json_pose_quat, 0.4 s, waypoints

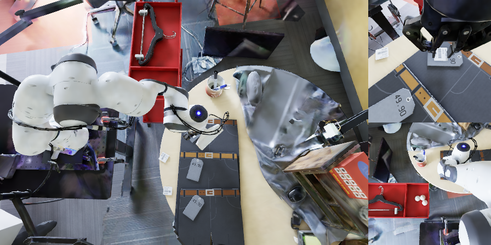R 609 27 33, -1 -1 -100, 73 68 -1, 39. Camera 559 -212 1197, 0 24 -97, 100 0 0
{"arm": {"position": [0.609, 0.027, 0.033], "rotation": [0.000, 0.400, 0.916, -0.008], "gripper": 0.039}}

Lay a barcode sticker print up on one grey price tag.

{"arm": {"position": [0.612, 0.027, 0.026], "rotation": [-0.002, 0.400, 0.917, -0.002], "gripper": 0.028}}
